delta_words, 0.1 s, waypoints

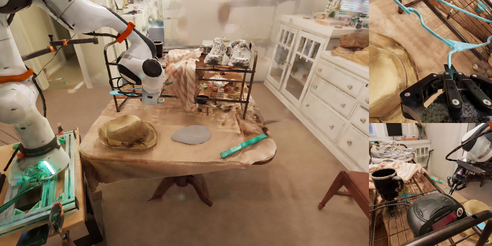R -165 488 911, -15 73 66, 80 -31 52, 7. Camera 675, 0 57 82, 100 0 0

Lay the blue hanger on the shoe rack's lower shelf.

R left 22 up 12 away 51 tipaway 1 cw 16 close 7
